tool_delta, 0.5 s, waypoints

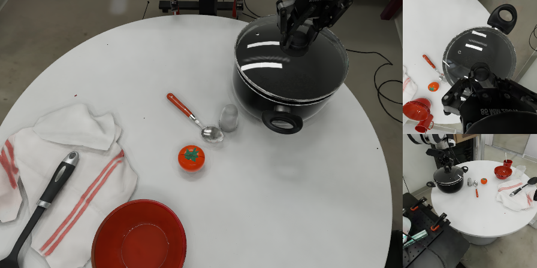R 196 384 406, -1 100 1, 98 1 19, 45. Camera 549, 0 89 45, 100 0 0

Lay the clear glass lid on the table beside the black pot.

R526470313498499500460
